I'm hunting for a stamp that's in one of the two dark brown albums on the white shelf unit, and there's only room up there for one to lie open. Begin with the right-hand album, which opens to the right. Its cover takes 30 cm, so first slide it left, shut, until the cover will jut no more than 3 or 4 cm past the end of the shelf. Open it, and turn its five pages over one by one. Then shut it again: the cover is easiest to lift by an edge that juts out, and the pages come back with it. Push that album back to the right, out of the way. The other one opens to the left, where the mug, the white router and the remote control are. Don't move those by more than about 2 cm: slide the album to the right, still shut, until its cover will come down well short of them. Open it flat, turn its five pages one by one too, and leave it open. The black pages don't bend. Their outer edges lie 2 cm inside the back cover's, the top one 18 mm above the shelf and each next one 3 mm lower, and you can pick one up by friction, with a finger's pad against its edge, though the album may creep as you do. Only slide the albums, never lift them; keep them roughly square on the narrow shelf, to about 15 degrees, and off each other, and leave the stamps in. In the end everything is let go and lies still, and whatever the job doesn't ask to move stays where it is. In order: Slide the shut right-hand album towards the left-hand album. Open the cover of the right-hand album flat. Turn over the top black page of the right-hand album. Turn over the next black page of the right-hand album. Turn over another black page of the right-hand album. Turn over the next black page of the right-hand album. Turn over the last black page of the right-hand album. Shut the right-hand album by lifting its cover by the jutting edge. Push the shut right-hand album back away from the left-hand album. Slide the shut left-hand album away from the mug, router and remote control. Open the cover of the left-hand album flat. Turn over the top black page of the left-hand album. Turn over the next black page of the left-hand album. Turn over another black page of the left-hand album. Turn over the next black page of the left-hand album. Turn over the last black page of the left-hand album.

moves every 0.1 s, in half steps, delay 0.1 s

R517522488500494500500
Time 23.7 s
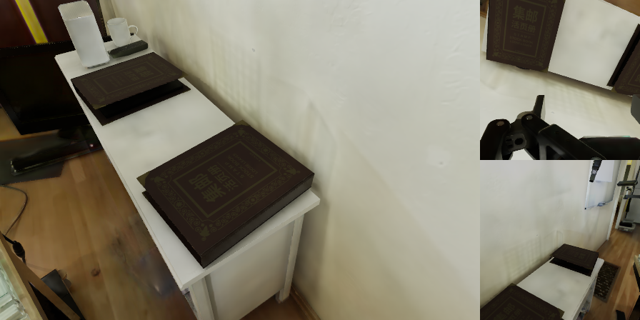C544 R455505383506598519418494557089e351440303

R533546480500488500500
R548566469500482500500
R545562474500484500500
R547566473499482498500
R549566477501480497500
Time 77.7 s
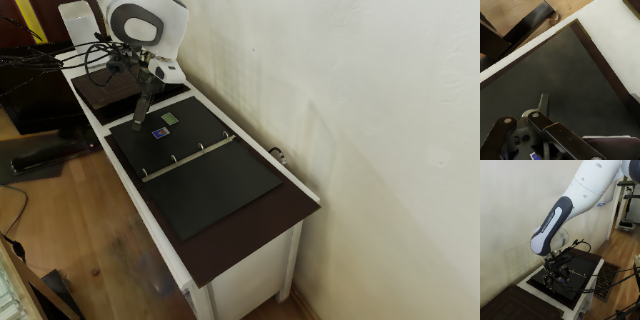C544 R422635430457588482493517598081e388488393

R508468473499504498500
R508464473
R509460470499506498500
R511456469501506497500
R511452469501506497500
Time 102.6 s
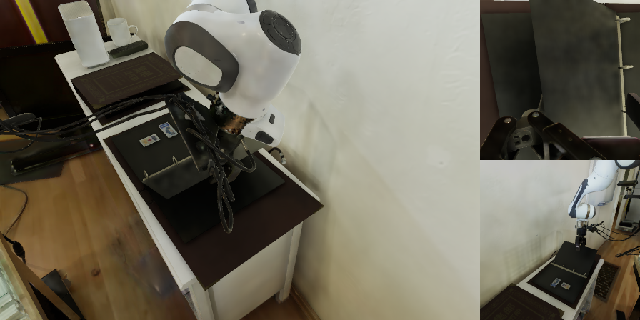C544 R477621370460589521454461580081e420475360

R503570516
R495560528506498499500
R486554539507500501500
R498538525507500501500
R509526507507500501500
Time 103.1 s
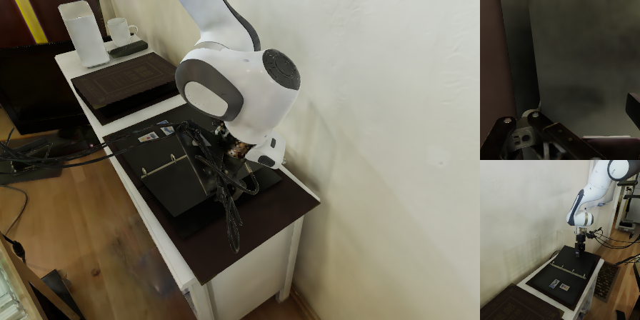C544 R477633369460590519453462580081e425485361

R530514478509500501500
R546506456509502501500
R543500458509502501500
R534480464508500503500
R523462473506498504500
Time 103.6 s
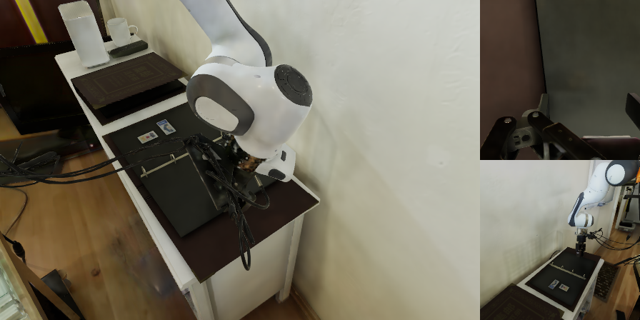C544 R483636363461590520453462580081e428488359

R503426497504498505500
R487396516503496503500
R479406522
R475428517e473438488
R469456509e481456486
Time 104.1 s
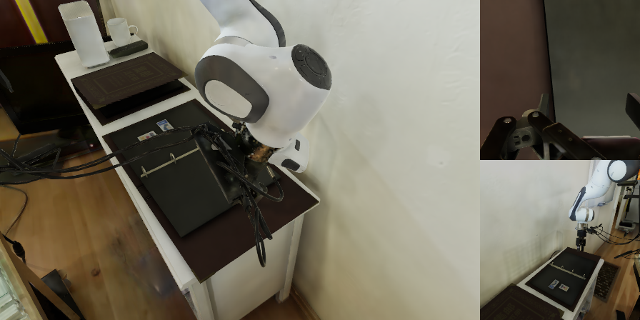C544 R488626362462590521452461578081e428484357

R468476501501502506500
R471486499501502506500
R474486500502502506500
R482484503
R491484504
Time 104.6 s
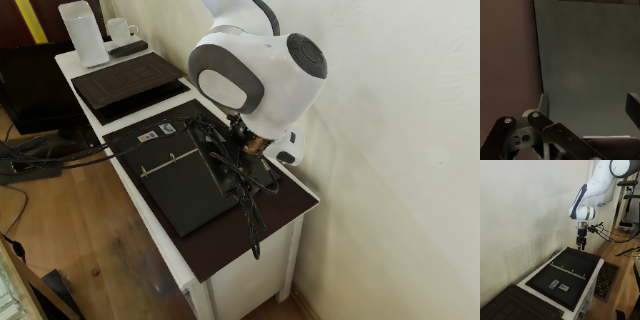C544 R484624362460589521452461579081e426481357

R497486503
R500492500
hold
R500504500
R500506500
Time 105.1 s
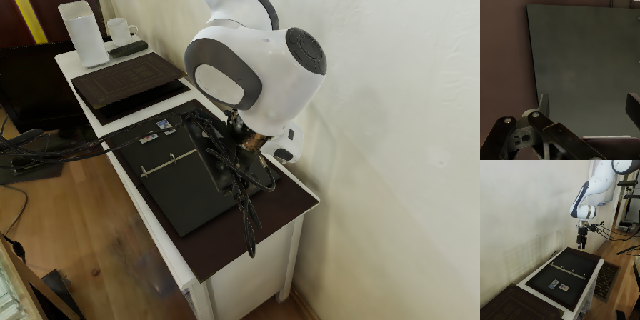C544 R484621363460589523453459578081e425478355

R500506500
R502506499
R504506498
R504506498
R504506498
R504506498
R504506498
R504504498
R504504500
R504502500
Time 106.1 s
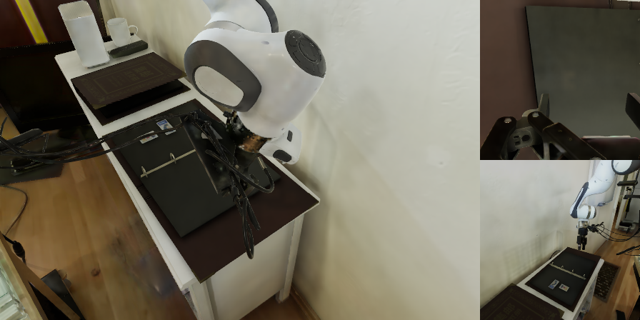C544 R483622363460589523454459578080e425479355

R504500500
R504500500
R479502518491504499500
R453506533482508499500
R429508548476512499500
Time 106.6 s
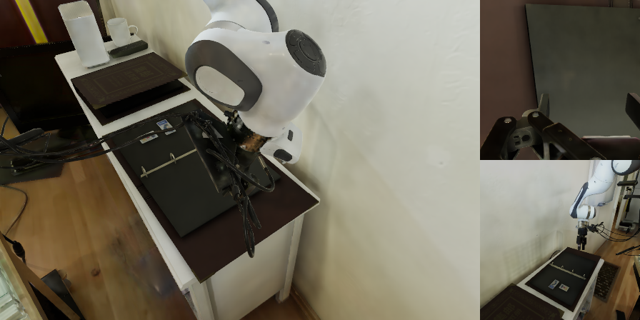C544 R483622364459589522454459579080e425479356

R436506538479508496500
R433498542479510496500
R431490543479512496500
R426486547479514496500
R442484532482510494500
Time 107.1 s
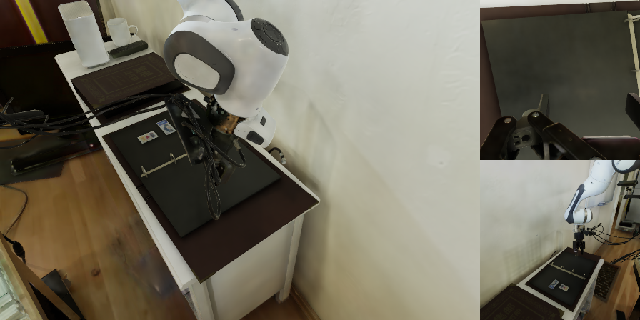C544 R472626374459591512459470586080e418478365

R441484536485510496500
R439484539485510496500
R434486548483510496500
R446486536487508495500
R444486541487508495500
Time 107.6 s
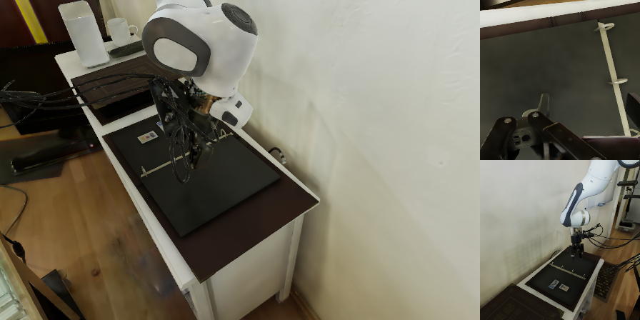C544 R462626384460591505463479590080e411475371

R442486547487510495500
R438486553485510496500
R450486541487508495500
R449488544487508495500
R447488549487508495500e465478509
